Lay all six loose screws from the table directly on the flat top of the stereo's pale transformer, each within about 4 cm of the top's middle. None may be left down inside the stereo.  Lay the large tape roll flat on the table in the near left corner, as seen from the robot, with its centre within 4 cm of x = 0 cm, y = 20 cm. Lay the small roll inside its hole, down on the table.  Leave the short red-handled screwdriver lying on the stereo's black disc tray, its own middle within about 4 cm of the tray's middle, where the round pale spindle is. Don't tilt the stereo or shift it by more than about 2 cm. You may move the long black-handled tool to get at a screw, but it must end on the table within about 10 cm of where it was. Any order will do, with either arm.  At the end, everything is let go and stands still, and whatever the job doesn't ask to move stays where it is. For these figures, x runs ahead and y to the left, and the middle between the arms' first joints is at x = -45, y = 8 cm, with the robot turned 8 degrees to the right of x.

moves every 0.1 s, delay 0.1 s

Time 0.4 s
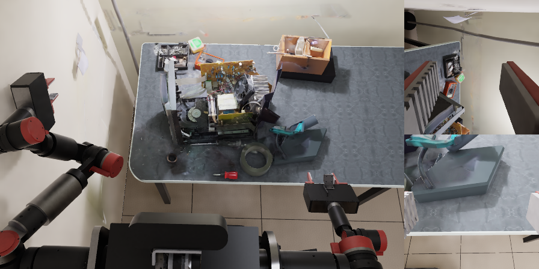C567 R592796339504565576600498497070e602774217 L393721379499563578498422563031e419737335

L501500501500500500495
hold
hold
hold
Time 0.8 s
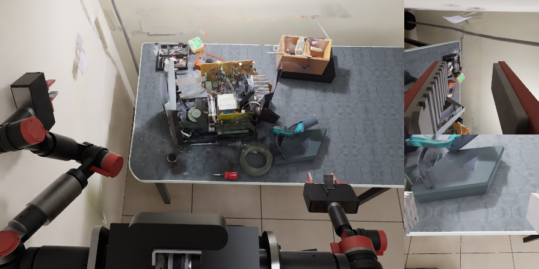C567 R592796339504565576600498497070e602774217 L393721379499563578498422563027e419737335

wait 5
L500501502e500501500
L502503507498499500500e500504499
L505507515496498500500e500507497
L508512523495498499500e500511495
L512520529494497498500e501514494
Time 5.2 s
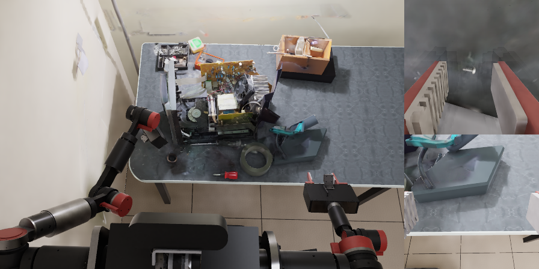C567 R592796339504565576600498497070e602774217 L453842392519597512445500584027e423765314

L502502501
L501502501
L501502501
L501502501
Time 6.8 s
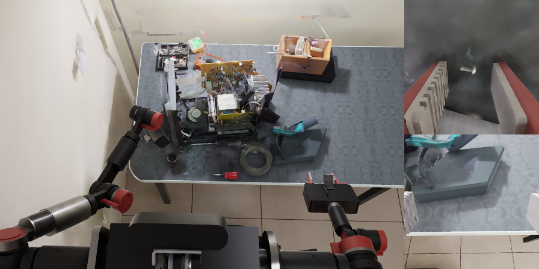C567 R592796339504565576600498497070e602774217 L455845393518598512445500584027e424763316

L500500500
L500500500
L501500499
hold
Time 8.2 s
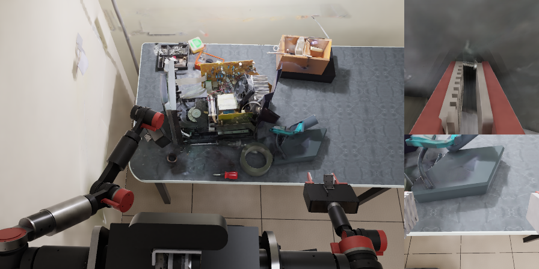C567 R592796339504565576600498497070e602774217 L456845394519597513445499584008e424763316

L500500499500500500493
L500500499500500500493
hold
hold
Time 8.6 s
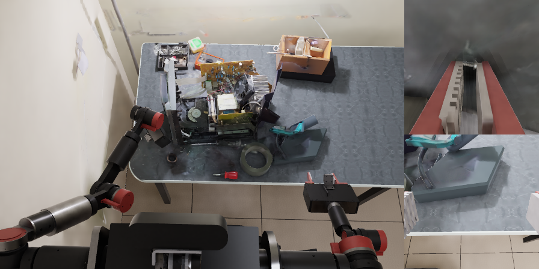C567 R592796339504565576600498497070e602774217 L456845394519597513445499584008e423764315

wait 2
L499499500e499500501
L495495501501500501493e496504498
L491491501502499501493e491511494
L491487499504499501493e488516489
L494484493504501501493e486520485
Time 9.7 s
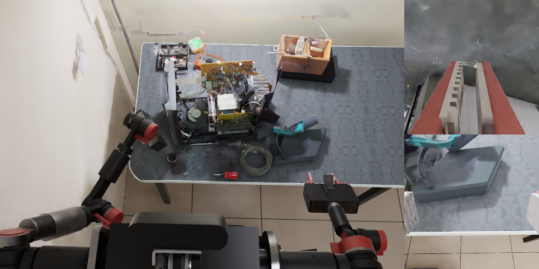C567 R592796339504565576600498497070e602774217 L455833385520596521449492586008e414775305

L517485457501508497493e485517479
L516487459500508497493e487514481
L512491466499507498493e491510486
L507495479500504498493e494506491
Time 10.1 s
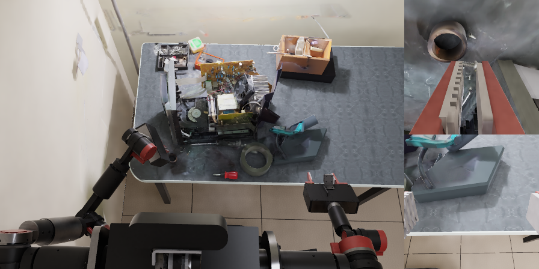C567 R592796339504565576600498497070e602774217 L461827368527595519459494591008e409781298

L503499491e497503495
L500500497
hold
hold
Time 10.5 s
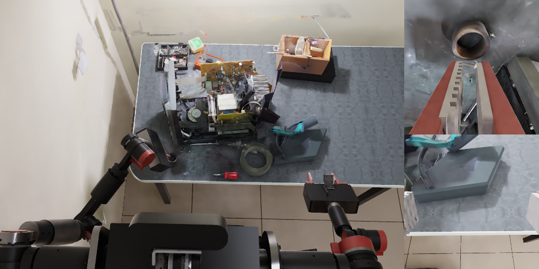C567 R592796339504565576600498497070e602774217 L462826367527594519460494591008e408782297

hold
L507495500501501499506
L514491501502501498500
L525484501504502497500e527498490
L533479501506503496500e536497486
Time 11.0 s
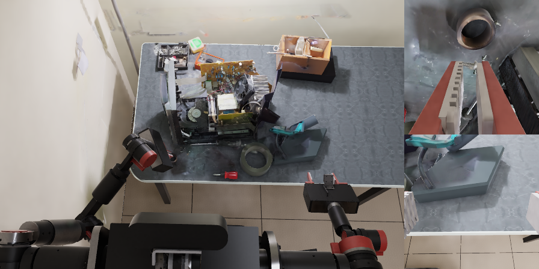C567 R592796339504565576600498497070e602774217 L467823367530593521461491592008e412781296

L542474500507503494500
L544472501508503493500
L545471501508503493500e531492490
L543472502507504494500e532491490
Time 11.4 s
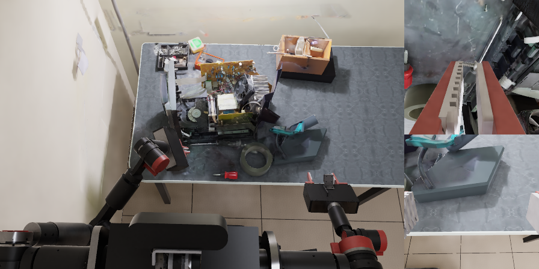C567 R592796339504565576600498497070e602774217 L487810367541586530465484592008e424779292

L539473505506503494500
L534475509506503495500
L531475514506503495500
L529474517507503495500
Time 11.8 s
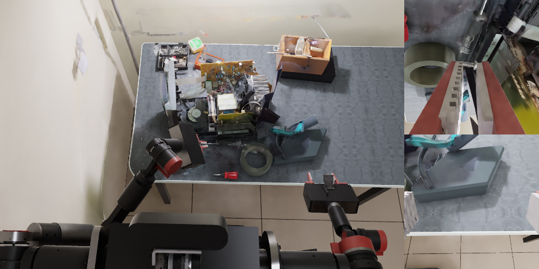C567 R592796339504565576600498497070e602774217 L502800371548580536468479592008e431775293

Re500500500 L516485511504501497500e502495509
L513485515504502497500
L518478524506503495500
L520473534507503494500
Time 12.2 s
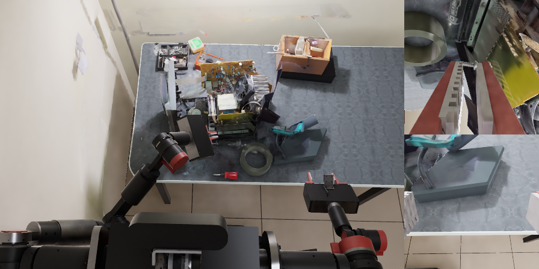C567 R592796339504565576600498497070e602774217 L508793378554575539469474592008e433771299

L518472538507503495500
L517471540504502497500
L518470542
L511479525
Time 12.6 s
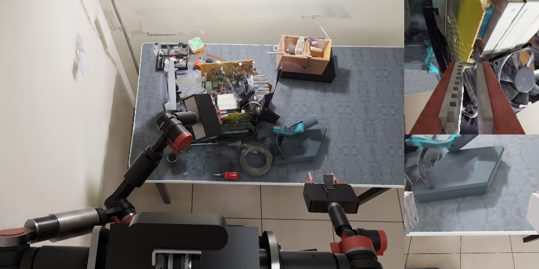C567 R592796339504565576600498497070e602774217 L516782394558570541471471591008e435763308

L503491507e498492510
Le496500504
hold
hold
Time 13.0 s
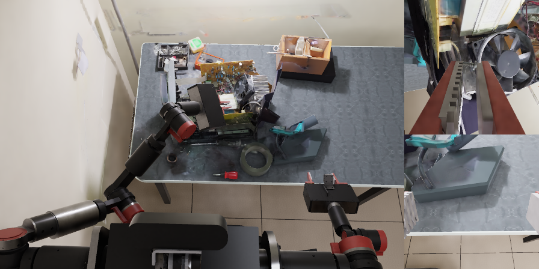C567 R592796339504565576600498497070e602774217 L517780396558570541471470591008e436758314

hold
L503502502e498498503
L510509508500502500500e494493511
L513517516501503500500e489488520
L508521524e484484525
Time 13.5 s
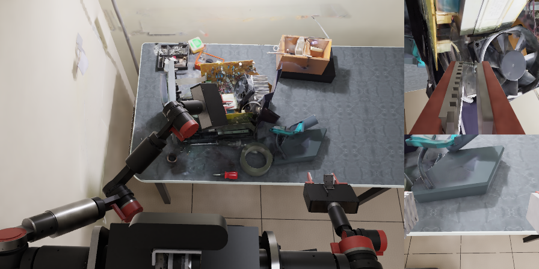C567 R592796339504565576600498497070e602774217 L521784399560569540473470592008e434755317

L499523529500499500500e484481525
L490519530500497500500e486482521
L490512521e490488514
L495504509e496495506
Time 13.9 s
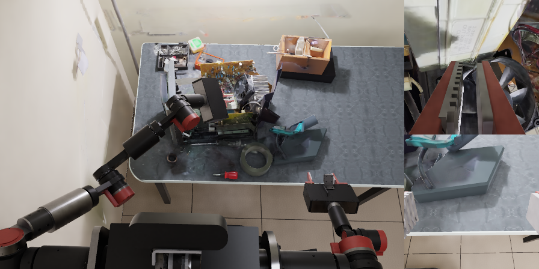C567 R592796339504565576600498497070e602774217 L519793410559570541471470591008e429749325

L499500502
hold
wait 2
L500501501
L500502500
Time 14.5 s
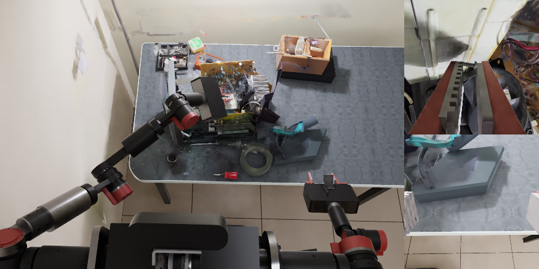C567 R592796339504565576600498497070e602774217 L519793410559570542471470591008e428749326

L500502500
L499503500
L500503500
L500503500e506502495
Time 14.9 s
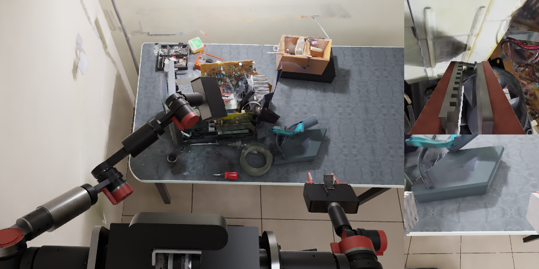C567 R592796339504565576600498497070e602774217 L519793410559569542471470591008e428749326

L500503500e506502495
L501503499
L500503500
L500503500
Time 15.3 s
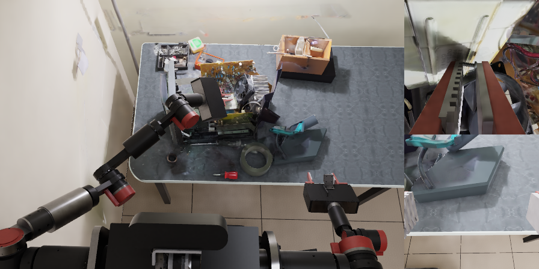C567 R592796339504565576600498497070e602774217 L519794410559569542471470591008e429749325

L500503500
L500500500
L500500500
hold
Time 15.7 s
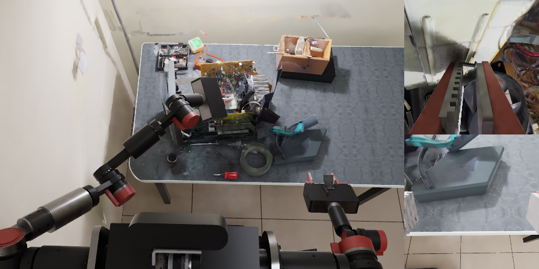C567 R592796339504565576600498497070e602774217 L519794410559569542471470591008e429749325

hold
L500500500500500500514
L500499500500500500511
L500497498500500500506
L499495497
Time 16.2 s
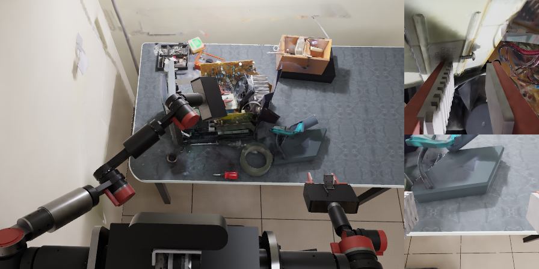C567 R592796339504565576600498497070e602774217 L519793410559569542471470591019e429750324

L499492493
L499489488
L497484477
L495480468e504524478
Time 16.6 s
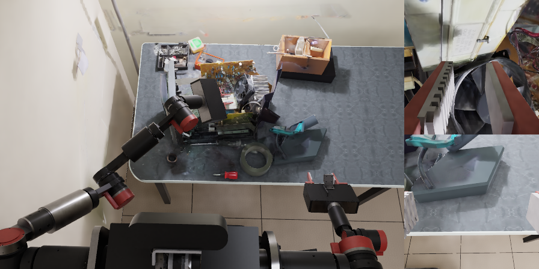C567 R592796339504565576600498497070e602774217 L518787403559569542471470591019e429756320

L495479462e509524473
L496477460
L496477459
L495477460
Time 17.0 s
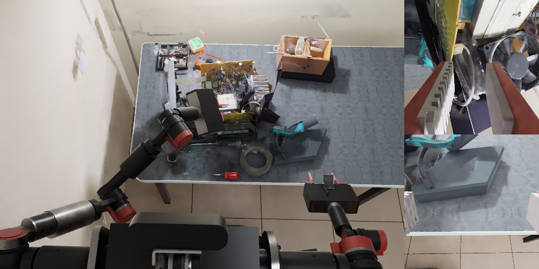C567 R592796339504565576600498497070e602774217 L515778386559569542471470591019e432763310

L495476460e518510474
L495476460e522507471
L498486476
L500497494
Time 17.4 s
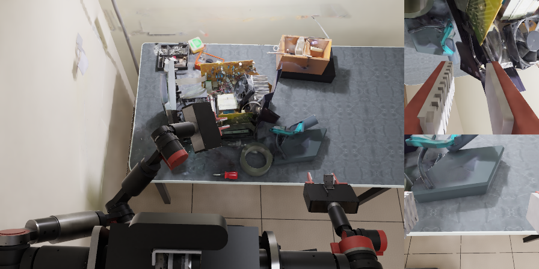C567 R592796339504565576600498497070e602774217 L514770373559569542471470591019e436766304

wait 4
Le500500500
L500500500500501501500e500500500
L500501500501502502500e500500500
L501502500502503502500e499501500
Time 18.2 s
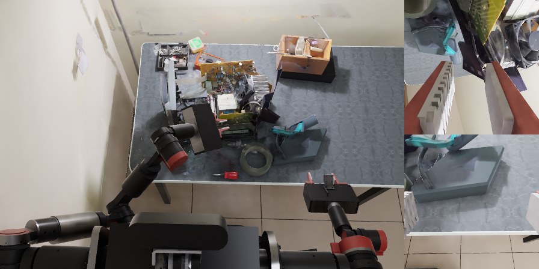C567 R592796339504565576600498497070e602774217 L514770374559570541472469591019e436766303

L501503500503504503500e499501500
L501504499504505504500e499500500
L501504499504506504500e499500501
L502505500505507505500e500499501
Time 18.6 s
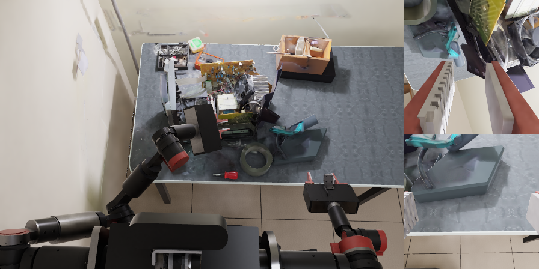C567 R592796339504565576600498497070e602774217 L514772373558570541480463591019e436766304

L502506500505508506500e500499501
L502506500505509506500e500499502
L502506500506510507500e499499502
L502507499507511507500e499499502
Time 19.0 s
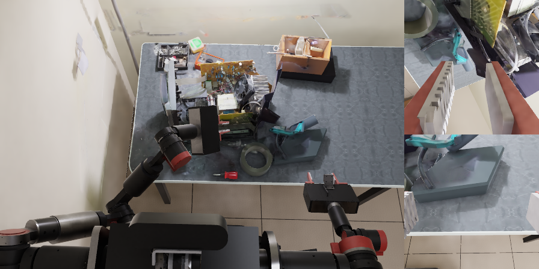C567 R592796339504565576600498497070e602774217 L515774373557572540496454589019e436766304

L502508499508512508500e499500502
L502509499508512508500e499499502
L502509500508513509500e499499502
L501509500508514509500e500498503
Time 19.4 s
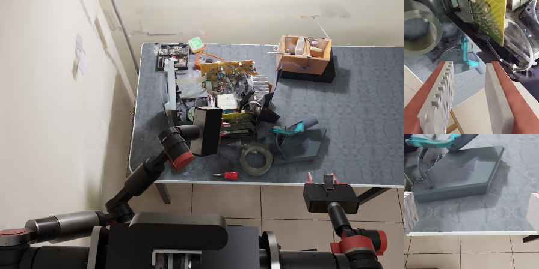C567 R592796339504565576600498497070e602774217 L516779373555575538522444580019e435766305

L502509499508514509500e499498503
L502511499509515510500e499498503
L501511500509516510500e499498503
L501512500509516510500e499498503
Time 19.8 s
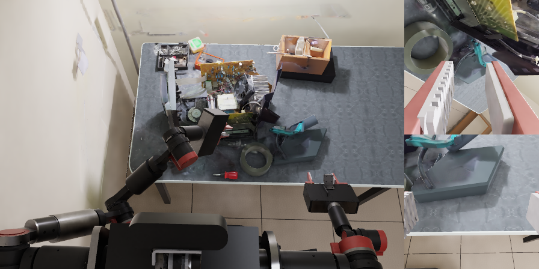C567 R592796339504565576600498497070e602774217 L516782373552577536544439566019e435765306

L501512500509517511500e499498503
L500512499509518511500e500498503
L500512499510519511500e499499502
L500513500510519511500e499499503
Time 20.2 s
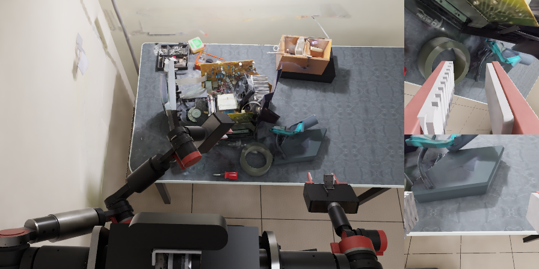C567 R592796339504565576600498497070e602774217 L517788373549580534569440541019e435764307

L500514500509520511500e499498503
L499514500509520511500e499498503
L499513499510520511500e498499503
L498514500510521511500e498498504
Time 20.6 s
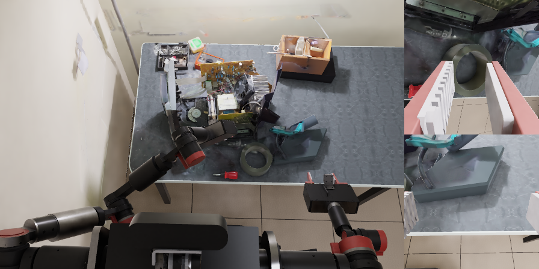C567 R592796339504565576600498497070e602774217 L516793372545583532586450510019e434764309

L498515500509522511500e499498504
L497515500509522511500e499497504
L497514500509522512500e499497504
L496515500509523512500e500497504
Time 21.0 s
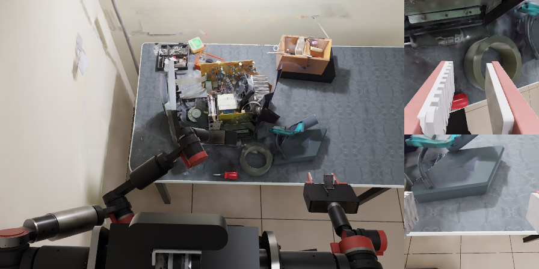C567 R592796339504565576600498497070e602774217 L515800373541586529590466473019e433763310

L496515500508523511500e499498503
L495515500508523511500e499498503
L495515501508523511500e498498504
L494515500507523511500e498498504
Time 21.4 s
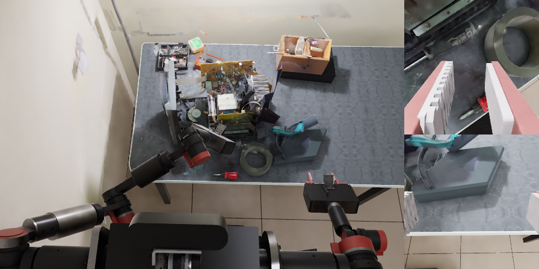C567 R592796339504565576600498497070e602774217 L514806372536589527579486440019e433762311

L494515500507524510500e499498503
L494515501507524510500e498498503
L493515501507524510500e499498504
L492514501507524510500e499498504
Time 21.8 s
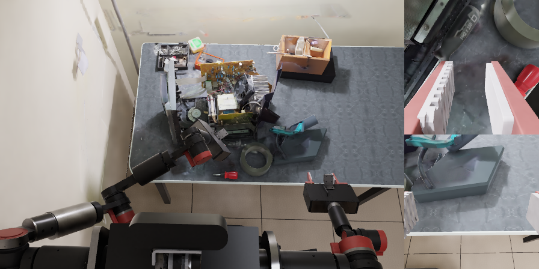C567 R592796339504565576600498497070e602774217 L511814373531592524548507413019e432761313

L491514500506524510500e499497504
L491514501505524510500e499497504
L492514501505523510500e500496504
L492513501505523509500e499497503
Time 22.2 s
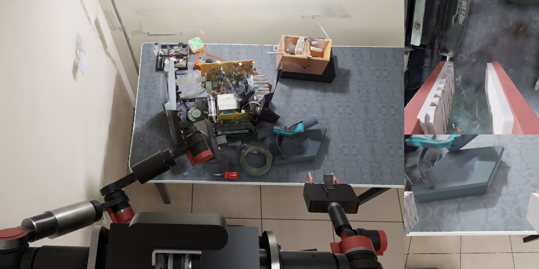C567 R592796339504565576600498497070e602774217 L507819373526594522517518403019e432760314

L490513501505523509500e498498503
L490513501504523509500e499498503
L490513501503523509500e499497503
L489512501503522508500e498498503
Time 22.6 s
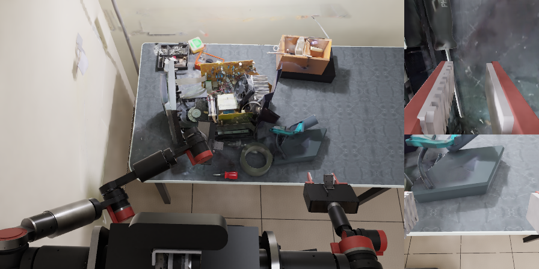C567 R592796339504565576600498497070e602774217 L503825373520596520475525406019e431759316

L490512501503522508500e498498503
L489512501503521508500e499498503
L489510502503521507500e498498503
L489511501502521507500e499498503
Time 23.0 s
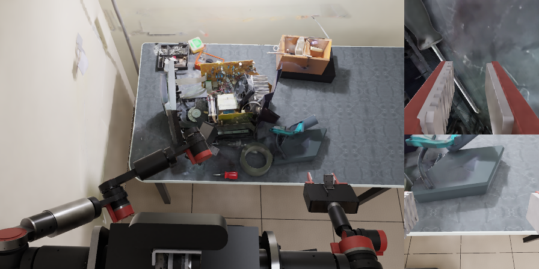C567 R592796339504565576600498497070e602774217 L499830374516597519447525419019e431758317

L489511501501520507500e500497503
L490510501501519507500e500497503
L490509501501519506500e499498503
L490508501501518506500e498499502
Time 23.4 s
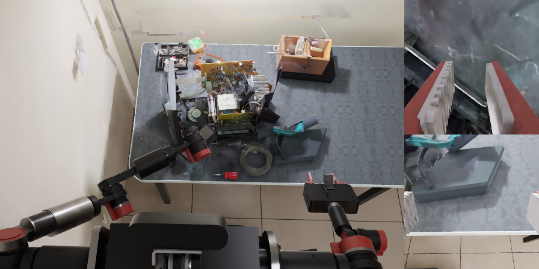C567 R592796339504565576600498497070e602774217 L494835374511598516421519442019e430758318

L490508501501517506500e499498502
L490508501501517505500e498498502
L490507501500516505500e498499502
L490507501500515505500e500497502
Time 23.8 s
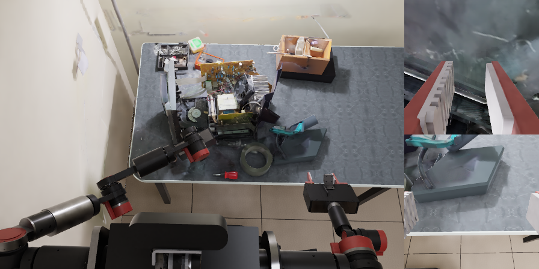C567 R592796339504565576600498497070e602774217 L490838375507599515409513461019e430757319

L491506502500514504500e499498502
L492505501500514504500e499498502
L491505501500513504500e500498502
L492505501499512503500e500498502
